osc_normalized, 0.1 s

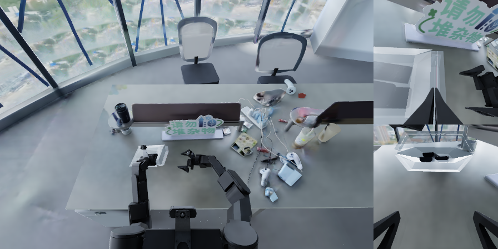R 528 25 72, 19 94 -28, 98 -20 0, 99. L 523 185 157, 73 -45 -51, -20 -86 47, 1. Camera -52 -12 1211, 62 0 -79, -1 -100 0

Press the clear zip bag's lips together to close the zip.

[0.000, 0.000, 0.000, 0.000, 0.000, 0.000, -0.99, 0.009, 0.016, 0.025, -0.033, -0.001, 0.007, 1.00]
